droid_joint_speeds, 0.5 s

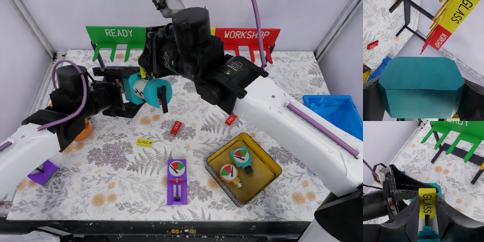R joints 42 107 105 -15 -2 19, 404 93 328, 68 68 -29, 60 -74 -32, 21. L joints -14 82 54 0 17 -105, 402 128 224, 76 -47 -45, 56 12 82, 82. Camera 14 7 708, 50 0 -87, 1 -100 1

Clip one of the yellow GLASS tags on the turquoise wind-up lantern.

[0.03, -0.07, -0.19, 0.01, 0.01, 0.00, 1.00, 0.01, -0.01, 0.01, 0.09, -0.01, -0.04, 0.59]
